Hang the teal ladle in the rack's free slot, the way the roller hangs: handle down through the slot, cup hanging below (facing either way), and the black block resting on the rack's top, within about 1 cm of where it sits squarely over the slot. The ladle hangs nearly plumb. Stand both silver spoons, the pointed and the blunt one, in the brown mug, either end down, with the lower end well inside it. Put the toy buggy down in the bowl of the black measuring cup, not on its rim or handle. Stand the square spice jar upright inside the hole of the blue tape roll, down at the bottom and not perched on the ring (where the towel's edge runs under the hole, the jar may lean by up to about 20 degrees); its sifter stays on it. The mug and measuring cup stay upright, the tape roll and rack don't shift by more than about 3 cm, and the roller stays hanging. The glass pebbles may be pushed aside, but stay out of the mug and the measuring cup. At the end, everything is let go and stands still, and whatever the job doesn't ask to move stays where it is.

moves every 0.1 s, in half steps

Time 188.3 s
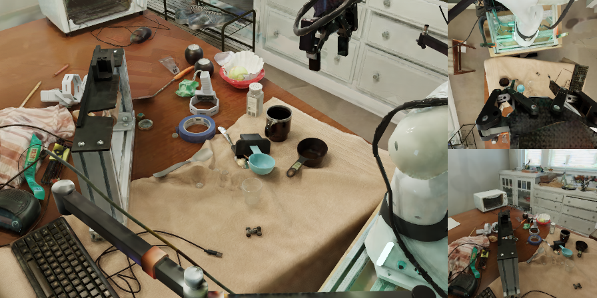C541 R554632464508598484429494430087e630564389

R491524495500494500500
R481550491500486500500
R470574486500480500491
R462588482500474500491
R462590482500474500492
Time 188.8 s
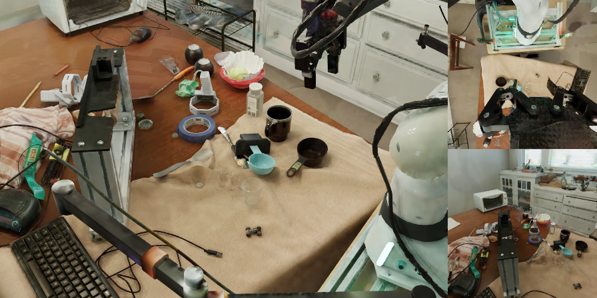C541 R550642462510598484435495424078e630563392

R461592481500472503494
R460590482500472503494
R461590481500472503494
R459588479500472503495
R459590479497472503495
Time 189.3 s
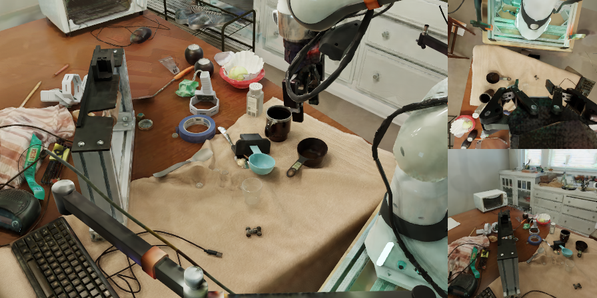C541 R544659460513598487448495415070e627559398

R459588479497474503495
R459590479497474503494
R458590478497474503494
R458590478497472503500
R458592478497472500494
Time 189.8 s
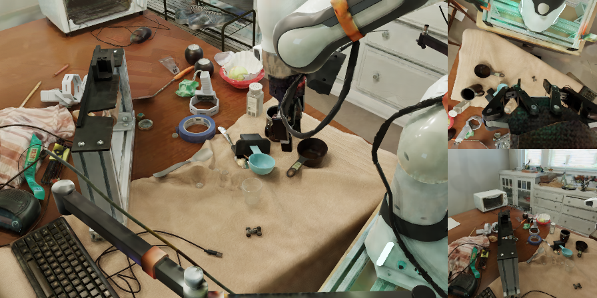C541 R538676456514598489463495407061e618554406

R458592478497472500494
R457592479497474500500
R457594479496474502495
R457594479496474502495
R458594478496474502500
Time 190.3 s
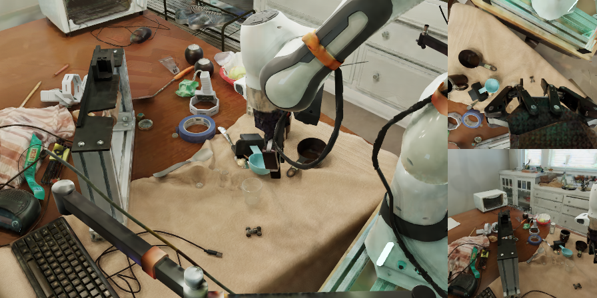C541 R531692453515599492478495403050e602550416

R456596476497474500494
R456596476497474500494
R457590479497474500495
R463566488497480500500
R464556495497482500494
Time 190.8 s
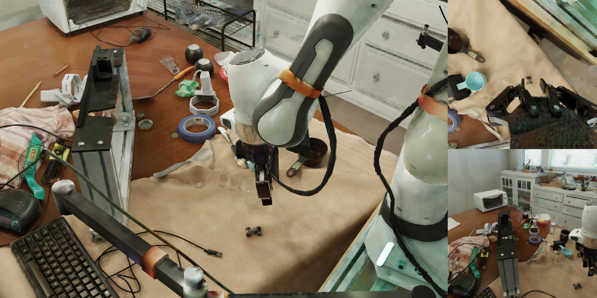C541 R526708449516598493491494401044e583551425

R466548499497484500494
R467542497500484500500
R470538497500486500500
R473532497500486500500
R476528500500488500500
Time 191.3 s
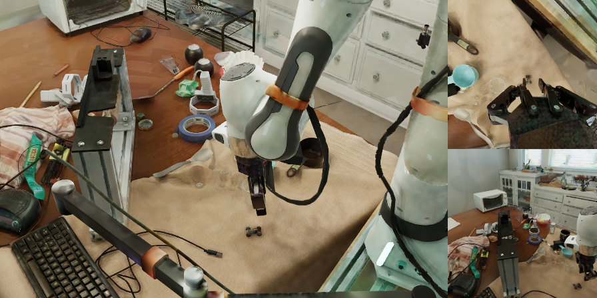C541 R523715448516598493498493400038e573554429

R477524501501490501500
R479522502501490501500
R480520501501490501500
R480518501501490501500
R483512501501492501500
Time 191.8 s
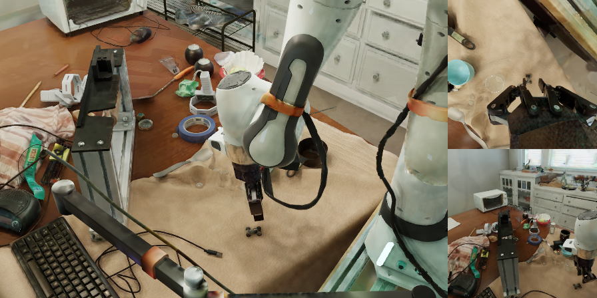C541 R522719447517598493501493400038e568555431

R485508502501494501500
R486504503
R486502503
R487500505
R489500503
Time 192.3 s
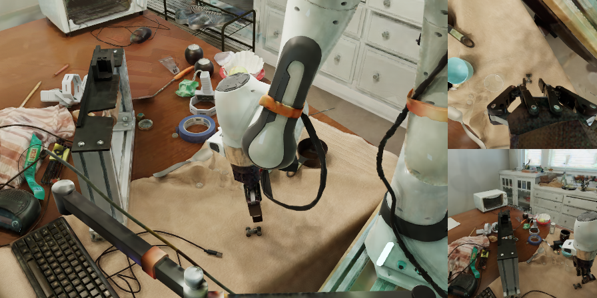C541 R521719447517598493502493400038e567556432

R490500502
R493500502
hold
hold
hold
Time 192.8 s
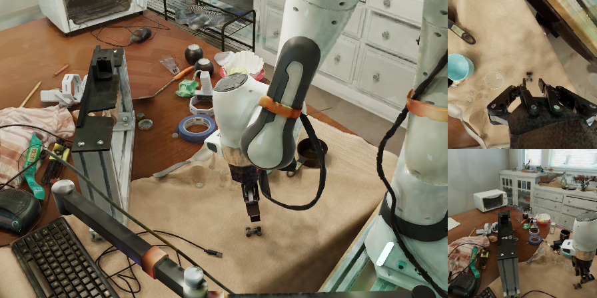C541 R520719448516598494504493400038e566557432

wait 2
R499524499
R497544497
R498558496
R500556497
R500550500
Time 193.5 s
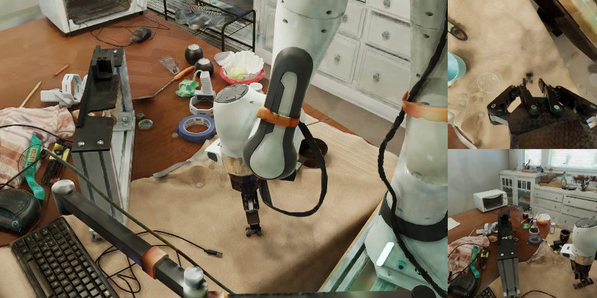C541 R520726447516599494504493400038e560560435

R499542501
R499534504
R499528504
R500524503
R500522503
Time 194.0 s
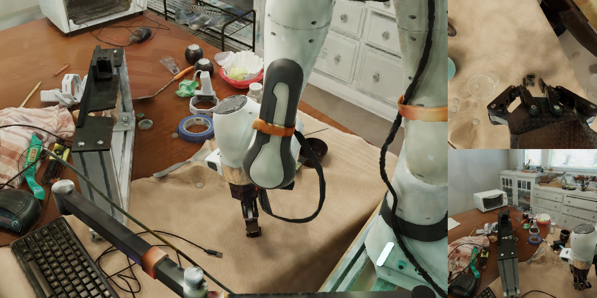C541 R520732446516598494504493400038e554564437

R500520503
R502518504
R502512504
R502508504
R500504506
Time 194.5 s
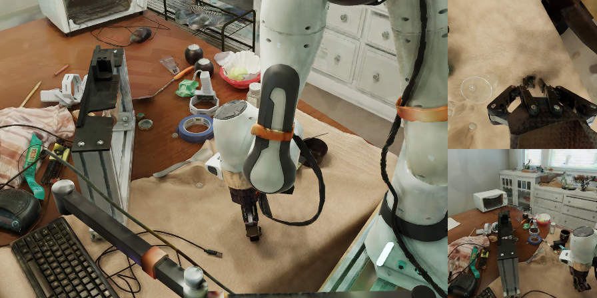C541 R520734446516598494504493400038e551566438

R500500506
R500500506
R500500506
R502500504
hold
hold
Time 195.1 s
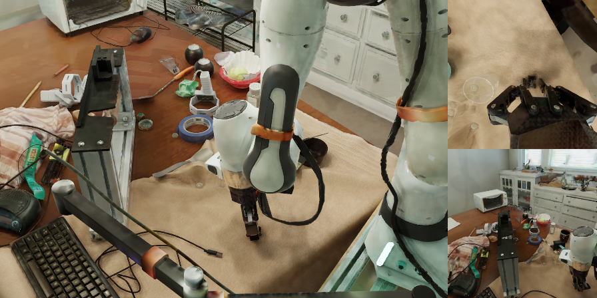C541 R520734447516598494503493400038e551566438

hold
hold
R500500500500500500462
R500500500500500500462
R501500499500500500464
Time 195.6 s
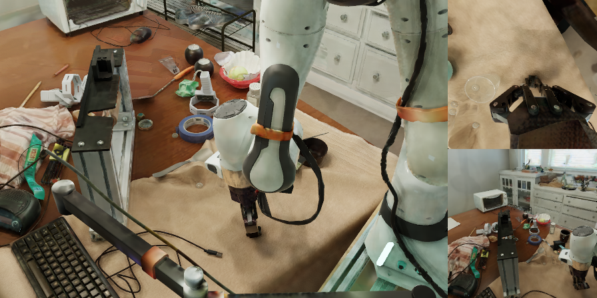C541 R519734447516599494503494400024e551566438

R503502494499498499474
R503502494499498499477
R504502496499498499478
R504502496499500499478
R504502496
R504502496
R504500496
R503500497
R503500497
R503472497
R504444498
R509402508
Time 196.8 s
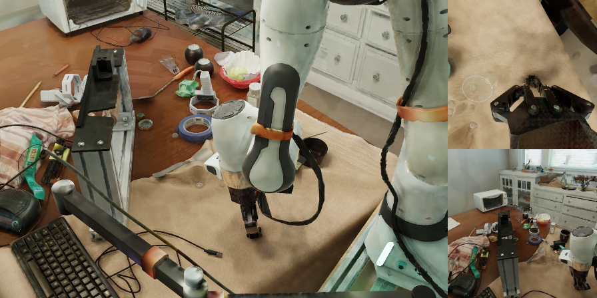C541 R520733446518598494504493400022e553564437

R512364522501506501490
R528364547502512504490
R542378563502516507490
R554402568500518508490
R561434575499520507490
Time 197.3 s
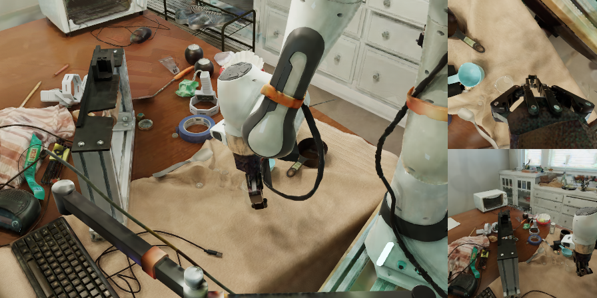C541 R524716455516598494497494400022e571555433

R562456578499522507490
R562470581499522507490
R544478556497516506490
R541480556497516506490
R541480562499518507490
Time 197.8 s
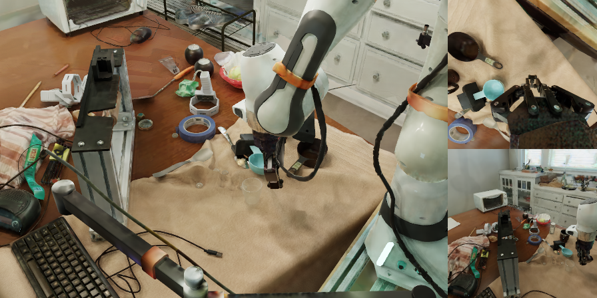C541 R533714468514599492485494401022e577553434

R546480574499520507490
R535480559499516507490
R534478564500516508490
R533478571500518508490
R536478582502520510490
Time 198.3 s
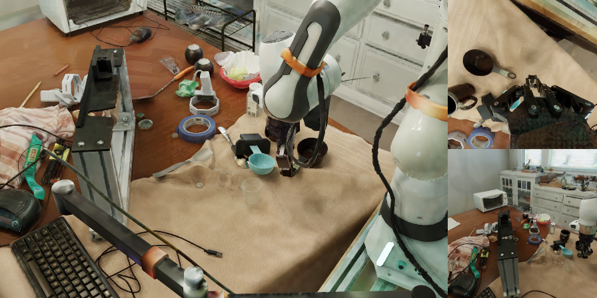C541 R542713478513599490474493404022e580553437

R526480567500516508490
R529482570500516508490
R532484575500516508490
R538486586500520508490
R529488570499516507490
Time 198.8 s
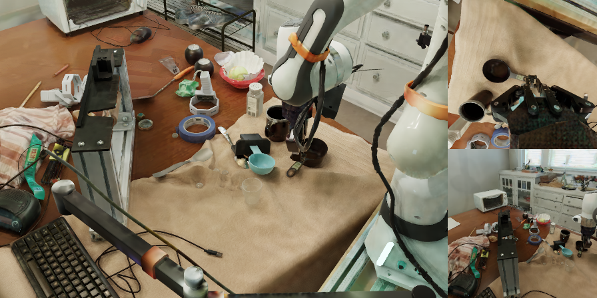C541 R549712491508599490464493407022e582554440

R532494572500514506490
R534500575499514504490
R538504580499514504490
R531502569499512504490
R528506564499508504490
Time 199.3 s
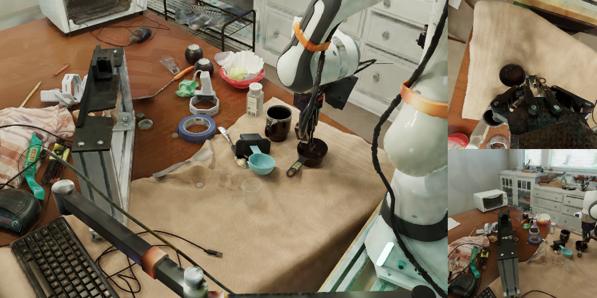C541 R556713502506599489456493410022e582555445

R522510556499504504490
R518510552
R516510547
R513506545
R512504541
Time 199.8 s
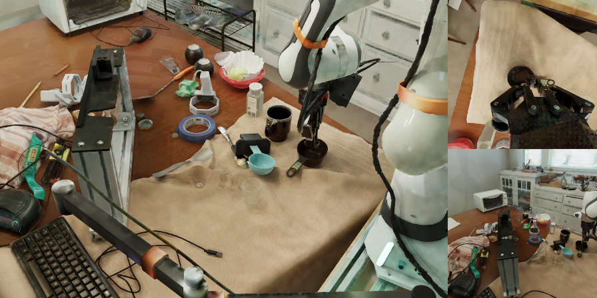C541 R560716507506599488456492411022e579558450

R509502538502504504490
R507500536
R507500536
R510498536
R507496531
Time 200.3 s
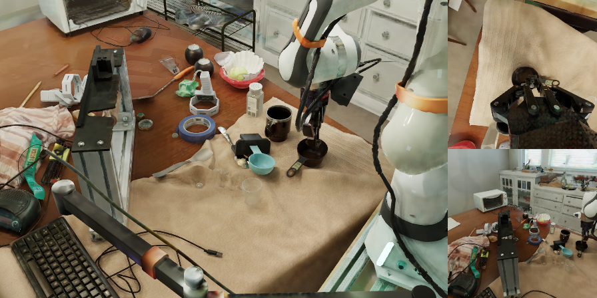C541 R562718510506599488455492411023e578559452

R504494528
R501492523
R500492521
R500492521
R500490521
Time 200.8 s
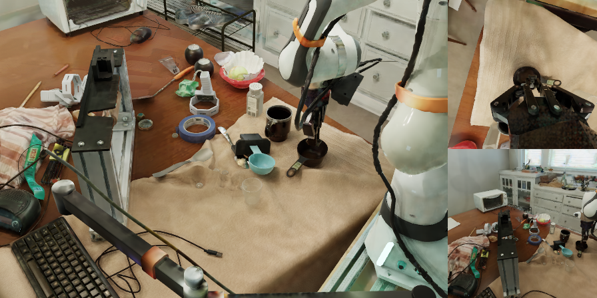C541 R562718511506599488454492411023e578559453

R502492518
R502494513
R502496504
hold
hold
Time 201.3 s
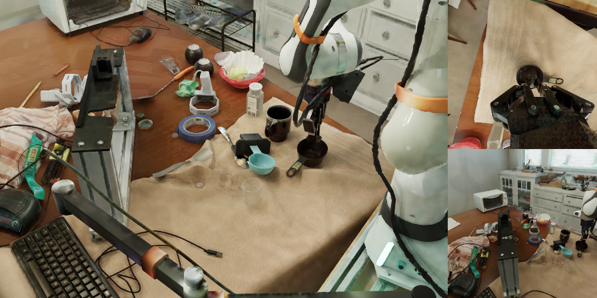C541 R562717514504599489454492411022e578560453

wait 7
R497526500
R497548500
R497564503
R499570504
R500554508
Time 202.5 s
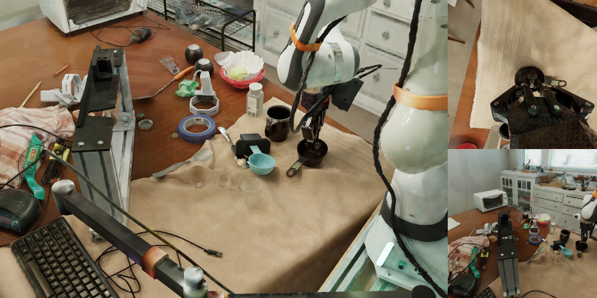C541 R562723512504599488454492412022e576562457

R499546513
R496540513
R498536511
R498536509
R498534509
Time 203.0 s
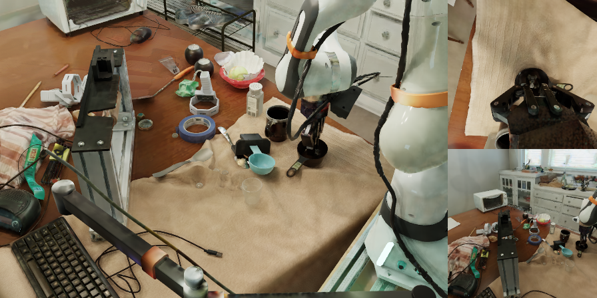C541 R562728512504599488454492412022e573566462

R498532509
R498532509
R498530509
R498524509
R498518509
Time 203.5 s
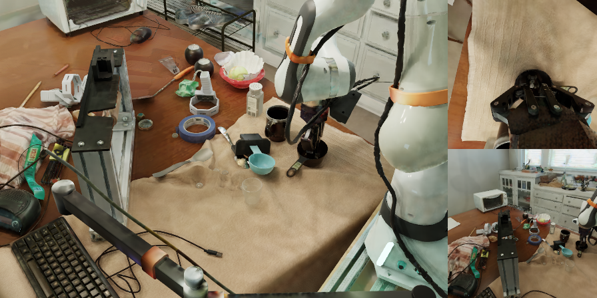C541 R563732512505599488454492412022e572568464

R496514510
R495512509
R496510507
R499508504
R500504503
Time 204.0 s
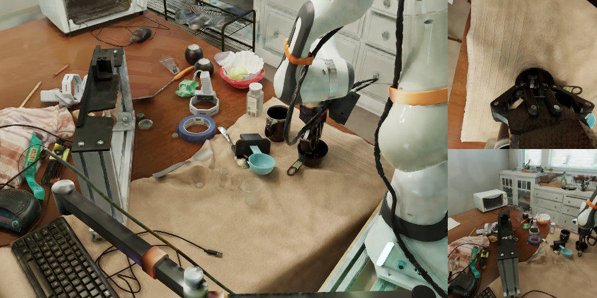C541 R562733513504599489454492411022e572569466

hold
hold
hold
hold
R500502500500500500514
R500502500500500500513
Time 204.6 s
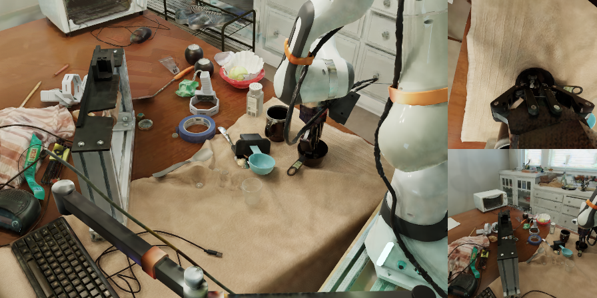C541 R562733514504599489454492411025e572569466

R500502500500500500513
R501502499500500500507
R503474500
R503444500
R500410503
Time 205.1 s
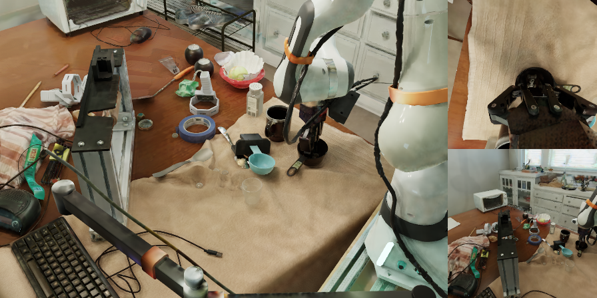C541 R562732515504599489454492412035e572568464

R497380503
R485352511497500500505
R477336517499500499505
R465360530499502499510
R461392540500502497506
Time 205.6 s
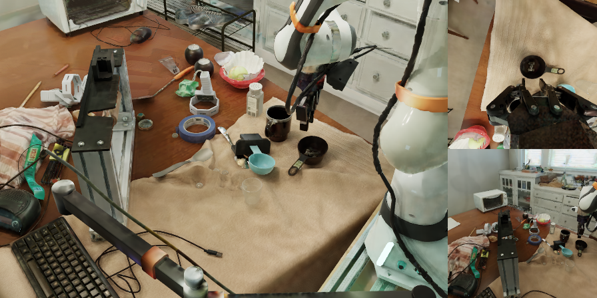C541 R557710522501600491455492411044e579559453

R460426547501502496505
R476458532500502494500
R473478538500502494505
R468490547501502493505
R457494561501502493500
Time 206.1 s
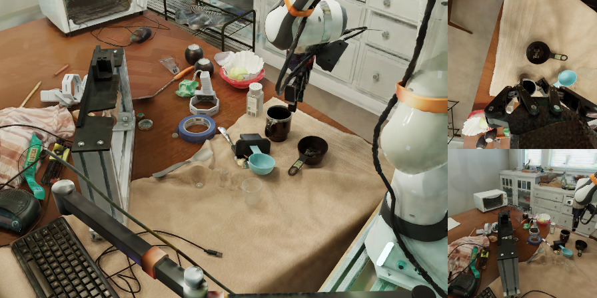C541 R550703532500600495455495411051e578559453

R462496547500502494500
R458498551500502494505
R454496556498504496505
R448494566500504497500
R457494553
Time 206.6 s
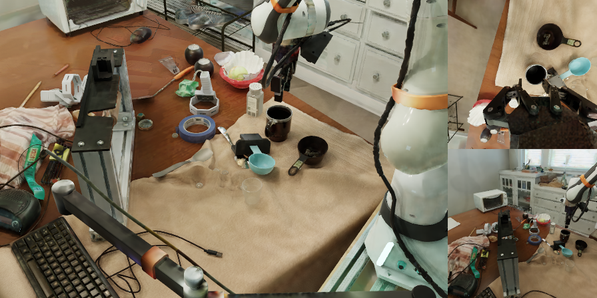C541 R541703545500600498456498410056e573564459

R456496554500504497505
R453496557500504497505
R449496562
R456494552499506499500
R462498547497506497500
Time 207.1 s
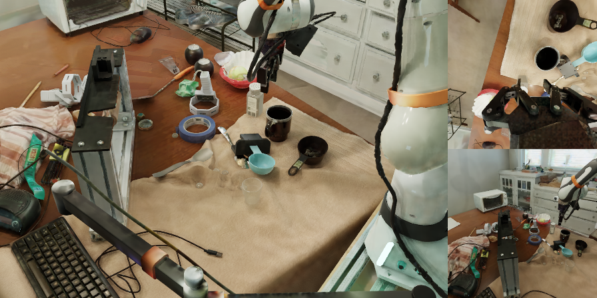C541 R533704556499600501456501410061e568570465

R468498541497506497500
R472498537496504496500
R474496531496504496500
R480494525494506497500
R482492519494506497500
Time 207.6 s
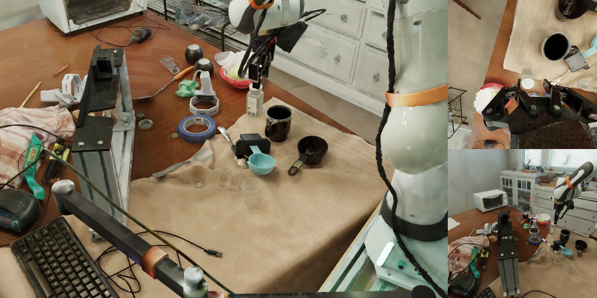C541 R528705563499600502456501410061e565575469

R487492515494506497500
R488490513497506497500
R489490512497504497500
R489490509496504499500
R492490506494504497500
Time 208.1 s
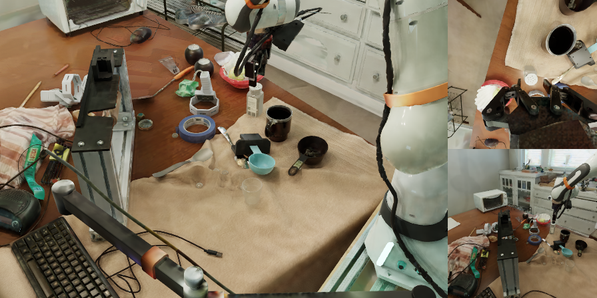C541 R526706567499600502456501410061e564577471

R496490502494506497500
R499488499496504496500
R500488494496504496500
R501486493496504496500
R501486493496504496500
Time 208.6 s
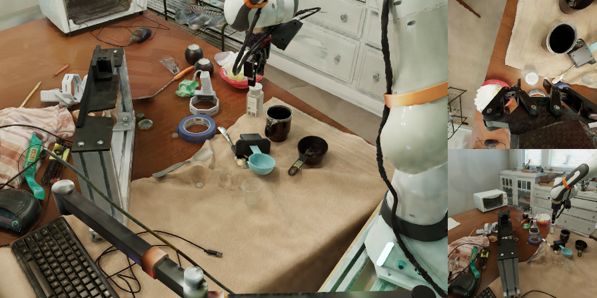C541 R525706567499600501456500410061e563578472

R501486496
R501490496
R503494497
R504496496
R506496497
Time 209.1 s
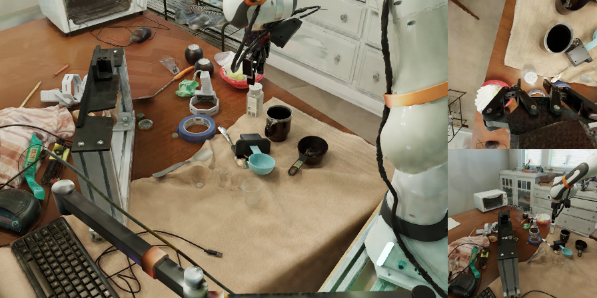C541 R525705567500600499454499411061e563578472

R504496498
R503496497
R503496497
R503496497
R503498497
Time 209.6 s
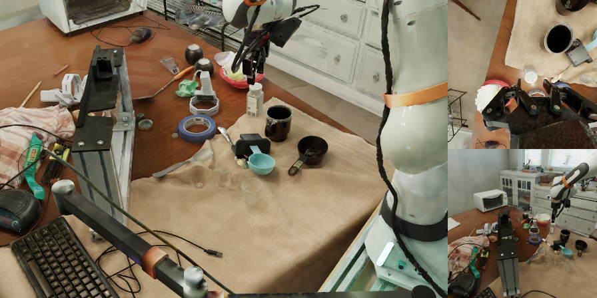C541 R525704567500600500455500411061e563578472

R504498498
R506500497
R504500496
R503502497
R501502496
hold
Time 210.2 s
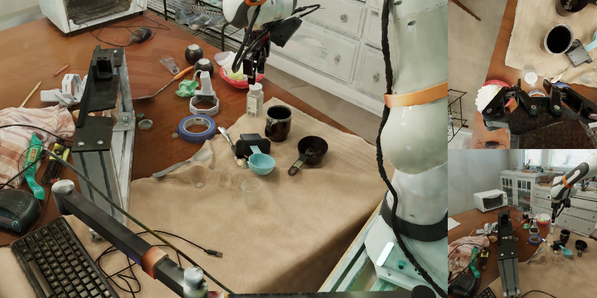C541 R525704567501600500454500411061e563578472

hold
hold
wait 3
R496528504501504501500
R495552506501508501500
R492568509501510501500
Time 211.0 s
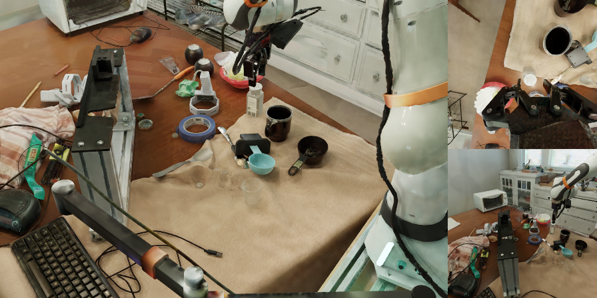C541 R526706566501600499453500412061e563578472

R488576513501510501500
R485564516502508504500
R482556516502506504500
R481546518503504506500
R481540518502504507500
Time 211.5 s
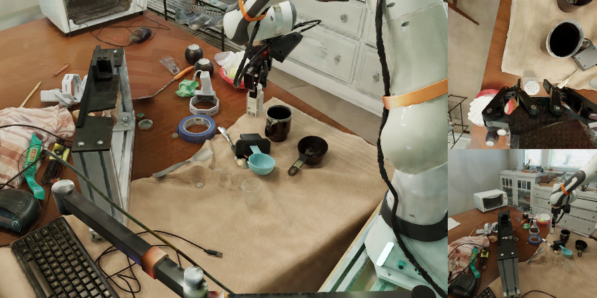C541 R527715565503600499451501413061e561582474

R481536518502504507500
R481536518502504507500
R480536516502504507500
R480536516502504507500
R480534516502504507500
